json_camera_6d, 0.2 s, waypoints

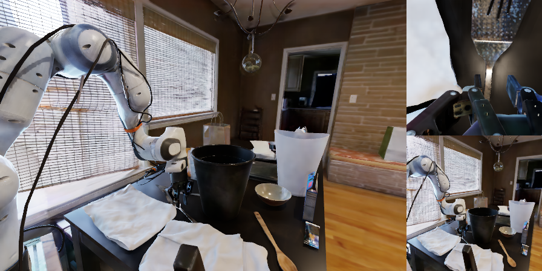R -98 306 820, 7 99 12, 77 -13 63, 36. Camera 510, 1 -98 -21
{"arm": {"position": [-0.098, 0.306, 0.820], "rotation": [-0.638, -0.052, 0.768, 0.767, -0.132, 0.628], "gripper": 0.036}}

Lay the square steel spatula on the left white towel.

{"arm": {"position": [-0.095, 0.324, 0.821], "rotation": [-0.638, -0.034, 0.769, 0.767, -0.120, 0.631], "gripper": 0.036}}
